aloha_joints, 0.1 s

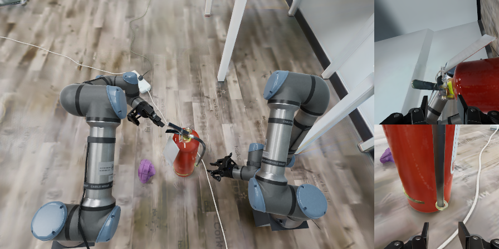R joints 76 -30 139 322 42 115, 277 -176 113, 39 67 -64, 86 -51 -1, 44. L joints -96 -153 -66 -164 49 -64, 422 93 410, -76 -58 30, -13 -32 -94, 45. Camera -105 41 1279, 50 -8 -86, -8 -100 4
[-1.673, -2.667, -1.156, -2.868, 0.851, -1.125, 0.51, 1.329, -0.526, 2.428, 5.624, 0.734, 2.003, 0.50]

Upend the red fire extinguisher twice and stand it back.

done
